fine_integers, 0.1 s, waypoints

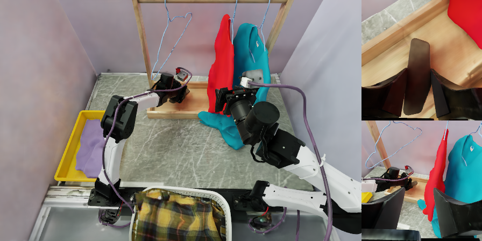R 245 -133 425, 97 23 7, 23 -97 0, 61. L 538 32 68, 69 -48 -54, -58 -82 -2, 44. Camera -185 -11 884, 56 4 -83, 3 -100 -2
24533,-13310,42529,-20260,-2340,-21638,6061,53762,3237,6849,24132,-7786,13324,4411

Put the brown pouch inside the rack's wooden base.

24521,-13315,42469,-20242,-2360,-21648,6165,54039,2884,4521,24144,-7699,13373,0
